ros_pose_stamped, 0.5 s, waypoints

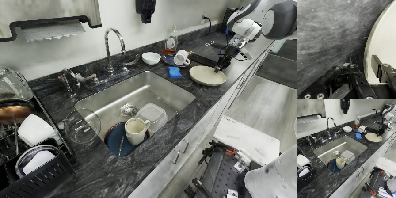R 363 -567 26, 17 42 -89, 33 83 45, 30. Camera 255 384 463, 43 -62 -65, -79 -60 5
pose: {position: {x: 0.3625, y: -0.5675, z: 0.0259}, orientation: {x: 0.185, y: 0.955, z: 0.228, w: 0.045}}
gripper: {position: 0.0302}

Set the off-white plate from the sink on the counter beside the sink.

pose: {position: {x: 0.3511, y: -0.5762, z: 0.1187}, orientation: {x: 0.185, y: 0.955, z: 0.228, w: 0.044}}
gripper: {position: 0.0816}
